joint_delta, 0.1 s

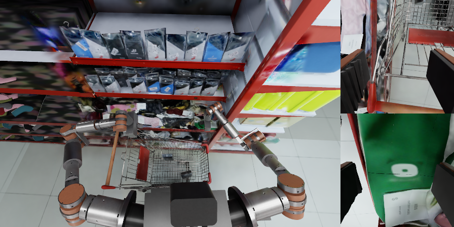R joints -47 76 61 -65 21 98 -55, 550 -270 347, 8 -14 -99, 99 -9 9, 60. L joints -148 -55 159 -118 -62 95 3, 439 265 570, 10 -9 -99, -99 0 -10, 49. Camera 25 55 1538, 48 -2 -88, -4 -100 0

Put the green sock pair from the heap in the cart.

R497502499511497488496499 L500500500500500500500501
